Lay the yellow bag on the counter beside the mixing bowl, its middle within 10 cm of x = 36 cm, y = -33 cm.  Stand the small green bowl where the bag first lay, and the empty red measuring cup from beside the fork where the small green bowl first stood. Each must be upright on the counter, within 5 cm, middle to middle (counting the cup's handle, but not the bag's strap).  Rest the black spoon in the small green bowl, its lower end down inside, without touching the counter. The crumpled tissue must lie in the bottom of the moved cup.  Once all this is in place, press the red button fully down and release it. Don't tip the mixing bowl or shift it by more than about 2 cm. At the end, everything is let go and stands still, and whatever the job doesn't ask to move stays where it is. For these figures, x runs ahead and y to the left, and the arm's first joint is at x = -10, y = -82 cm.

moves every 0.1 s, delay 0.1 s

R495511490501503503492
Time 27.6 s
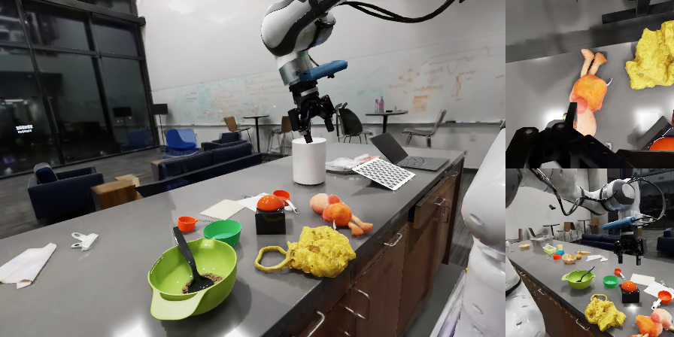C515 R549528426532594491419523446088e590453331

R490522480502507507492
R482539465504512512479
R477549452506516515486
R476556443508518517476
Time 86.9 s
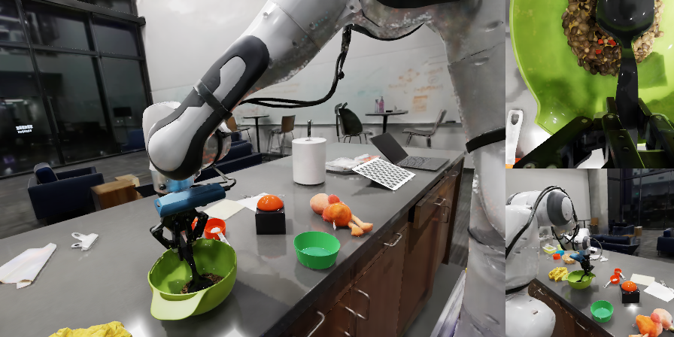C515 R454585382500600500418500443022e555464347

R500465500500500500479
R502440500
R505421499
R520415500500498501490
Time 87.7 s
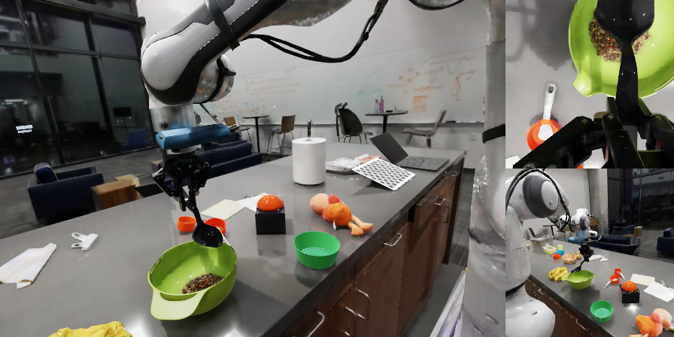C515 R462553384501600501421501439022e569457338

R592528523499490501490
R588536529500490502490
R582537534500490503490
R576535539501490504490
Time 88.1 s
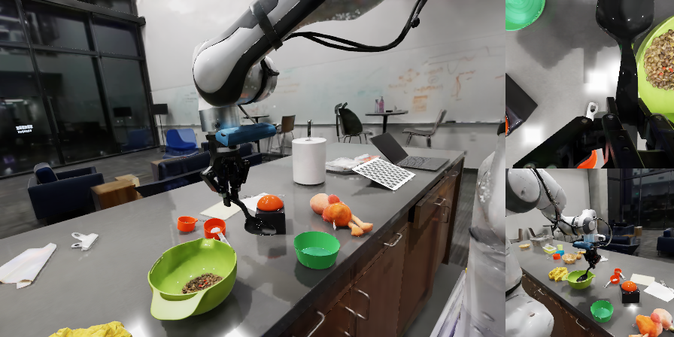C515 R490559395504600499429502430022e581453333

R572534543501490504490
R566531545502490504490
R561529545502490504490
R540520531503493503490
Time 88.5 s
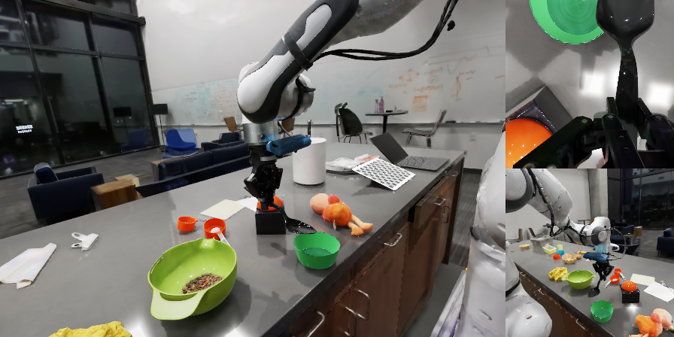C515 R508568406503600497435500424022e586453332

R522512517503496503490
R506506506503498502490
R500503502504498502490
R499503501504499502490
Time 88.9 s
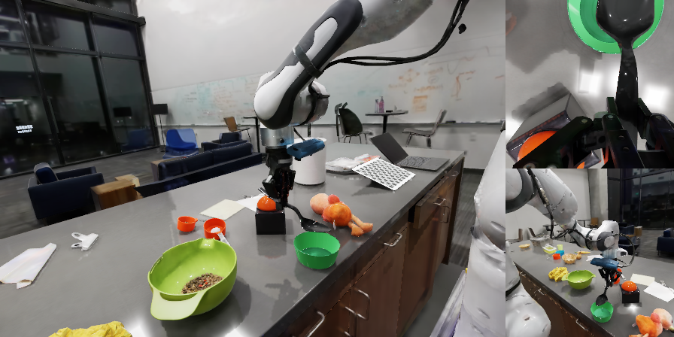C515 R516571412501600497439498421022e587453333

R500503501503499501490
R501502500
R502501500
R502499501
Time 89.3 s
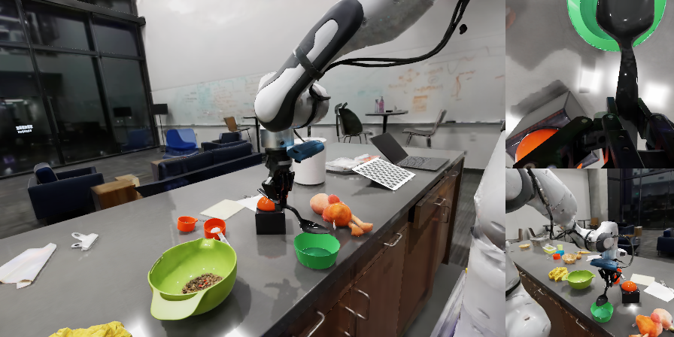C515 R516572412500600499439499420022e587453333

R502499501
R502499502
R501500501
hold
